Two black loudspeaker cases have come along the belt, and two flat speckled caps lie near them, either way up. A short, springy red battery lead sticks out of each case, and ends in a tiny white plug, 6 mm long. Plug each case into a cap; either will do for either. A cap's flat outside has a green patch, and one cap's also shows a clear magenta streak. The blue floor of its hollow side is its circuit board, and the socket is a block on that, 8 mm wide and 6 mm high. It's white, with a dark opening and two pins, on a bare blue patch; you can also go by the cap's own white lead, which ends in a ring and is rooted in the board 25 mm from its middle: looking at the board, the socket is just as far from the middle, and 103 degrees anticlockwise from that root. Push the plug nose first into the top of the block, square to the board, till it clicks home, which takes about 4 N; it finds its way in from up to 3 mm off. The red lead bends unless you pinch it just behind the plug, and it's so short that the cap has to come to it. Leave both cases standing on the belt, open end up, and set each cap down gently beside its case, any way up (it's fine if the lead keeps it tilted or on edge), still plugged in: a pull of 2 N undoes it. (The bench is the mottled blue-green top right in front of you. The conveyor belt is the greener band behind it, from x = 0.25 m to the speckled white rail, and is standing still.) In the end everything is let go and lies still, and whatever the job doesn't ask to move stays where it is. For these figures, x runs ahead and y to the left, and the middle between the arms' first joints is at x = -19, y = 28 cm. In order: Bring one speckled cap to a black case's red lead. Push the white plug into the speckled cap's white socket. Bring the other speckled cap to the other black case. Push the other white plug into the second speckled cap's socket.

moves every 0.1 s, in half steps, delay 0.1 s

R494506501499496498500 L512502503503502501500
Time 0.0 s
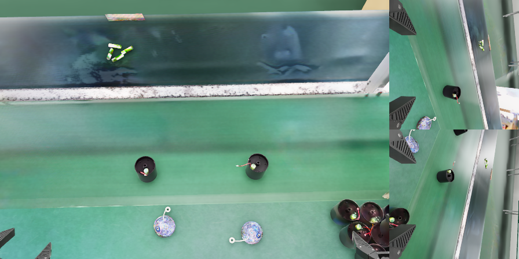C560 R614738314465557574591501542108e602753217 L390744307525559576594502467108e408746198

R487510501499492498500 L522504506503506501500
R483516501499490498500 L529506507503508501500
R483516501499490498500e501486471 L530506509504508500500
R483516501497490499500e507480466 L530506509505506502500
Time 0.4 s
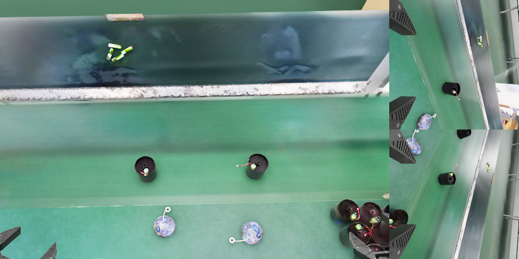C560 R611740315461557572588499548108e601753215 L395745308528558577593504463108e410747198

R491516495497492497500 L528506509503506503500
R488514499498490496500 L530506509503508501500
R488512499497492499500 L519504505
R487512499497494499500e507480475 L519504505503504501500
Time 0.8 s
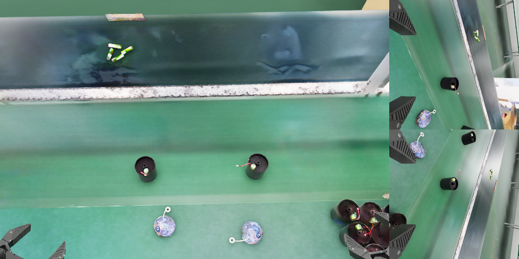C560 R609743315458560569585498553108e602750211 L400746309531557576591505459108e412749197

R485512500499492498500e509478472 L525504507505504502500
R488516497498490496500 L530506509505506502500
R487516501498490496500 L530506509505506502500e512496488
R485516500497490497500 L531506506504506500500e510494487
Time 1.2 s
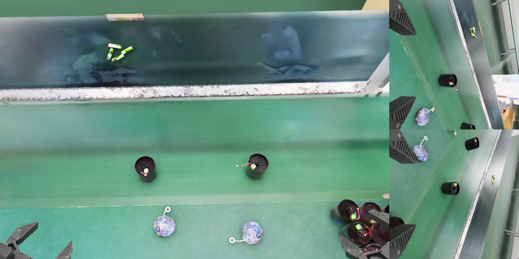C560 R606745315456560566581496558108e603748208 L405746311532554577590508457108e415750196

R485514500497490497500 L530510504503506501500
R485514500499490498500e508482483 L529508507503506501500
R489512500499494498500e507482482 L521504504
R490514498497494497495 L521504504504504500495
